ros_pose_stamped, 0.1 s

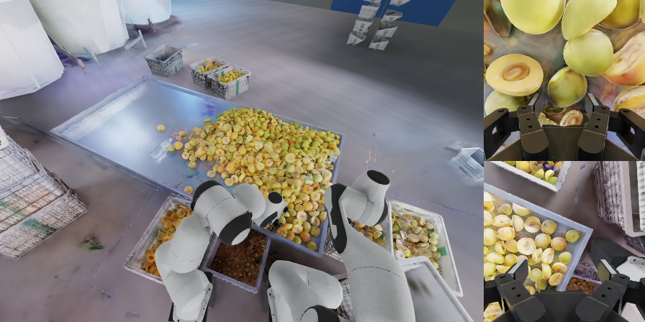R 268 -424 717, 0 1 -100, -100 -2 0, 85. L 353 -167 413, 3 -8 -100, -69 -72 3, 55. Camera -123 6 1545, 64 3 -76, 7 -100 2
right_pose: {position: {x: 0.2685, y: -0.4238, z: 0.7167}, orientation: {x: -0.714, y: 0.700, z: 0.002, w: 0.002}}
right_gripper: {position: 0.0850}
left_pose: {position: {x: 0.3528, y: -0.1669, z: 0.4126}, orientation: {x: 0.927, y: -0.372, z: 0.030, w: 0.031}}
left_gripper: {position: 0.0545}

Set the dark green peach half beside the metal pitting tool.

right_pose: {position: {x: 0.2684, y: -0.4238, z: 0.7168}, orientation: {x: -0.714, y: 0.700, z: 0.002, w: 0.002}}
left_pose: {position: {x: 0.3521, y: -0.1671, z: 0.4135}, orientation: {x: 0.931, y: -0.362, z: 0.035, w: 0.030}}
left_gripper: {position: 0.0544}
